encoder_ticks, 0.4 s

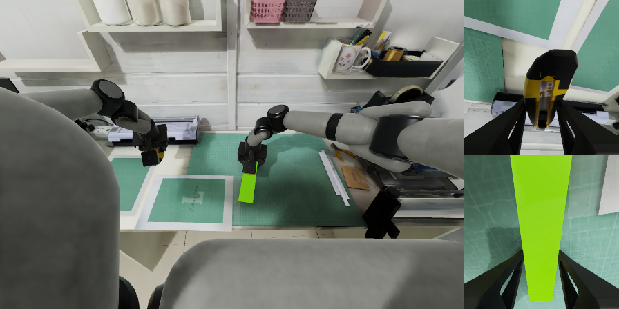R joints -56 15 -67 -65 -42 -35 -67, 520 -15 15, 1 -2 -100, 19 98 -1, 49. L joints -58 64 -59 -90 -58 -46 -42, 513 322 110, 26 6 -96, -25 97 0, 41. Torso joints 595. Base. Camera 63 61 547, 70 0 -72, 0 -100 0
1409,2216,1287,1305,1567,1655,1288,49,1389,2777,1371,1028,1389,1524,1572,41,595,0,0,2048

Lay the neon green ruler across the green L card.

1389,2233,1254,1219,1625,1705,1269,6,1389,2777,1371,1028,1389,1524,1572,0,595,0,0,2048
